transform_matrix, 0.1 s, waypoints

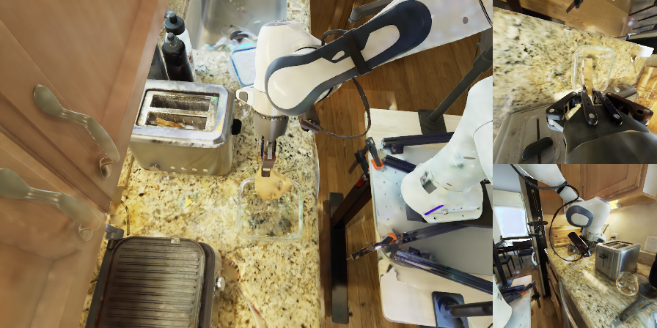R 475 49 121, 1 47 -88, -6 88 47, 14. Camera 494 400 828, 4 -46 -89, -100 -9 0
matrix: -0.998 -0.060 0.009 0.475 -0.049 0.883 0.467 0.049 -0.036 0.466 -0.884 0.121; gripper: 0.014

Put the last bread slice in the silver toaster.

matrix: -0.964 -0.072 0.256 0.516 0.007 0.955 0.297 0.021 -0.266 0.288 -0.920 0.269
